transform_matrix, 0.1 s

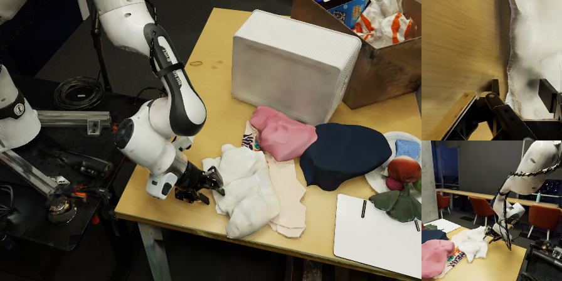R 647 -21 28, 55 22 -80, 73 35 59, 51. Camera 798 -571 866, -19 66 -73, 96 28 0
matrix: -0.410 0.726 0.553 0.647 0.911 0.348 0.220 -0.021 -0.032 0.594 -0.804 0.028; gripper: 0.051

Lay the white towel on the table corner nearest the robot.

matrix: -0.410 0.726 0.552 0.646 0.911 0.347 0.220 -0.021 -0.032 0.594 -0.804 0.027; gripper: 0.011
